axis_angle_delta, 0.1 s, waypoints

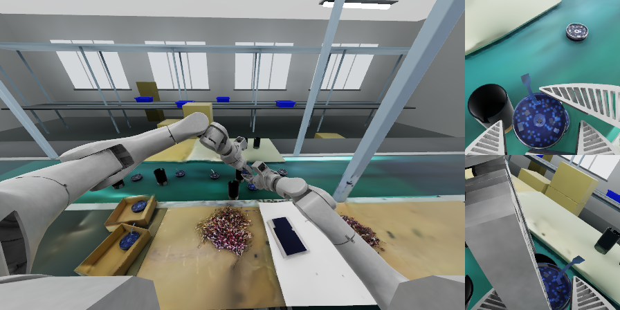R 468 -62 131, 84 38 -38, 53 -73 43, 62. L 461 -46 143, 47 -41 -79, -66 -75 0, 78. Base. Camera -121 26 573, 87 0 -50, 0 -100 0

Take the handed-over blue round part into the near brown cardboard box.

right position: 0.0 0.0 0.0; rotation: 0.51 0.69 -0.52 0.4; gripper: 2.2
left position: 0.9 -0.4 -0.4; rotation: -0.92 -0.21 -0.33 0.5; gripper: 8.0
base: -0.1 0.0 0.0
